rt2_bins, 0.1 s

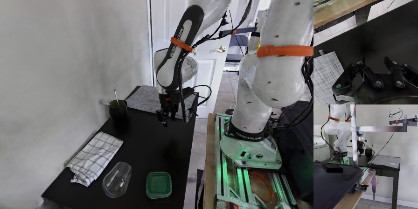R 308 -44 73, -13 12 -98, 40 91 6, 60. Camera 177 513 572, 27 -78 -56, -95 -31 -3

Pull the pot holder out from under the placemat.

0 119 107 128 125 129 135 81
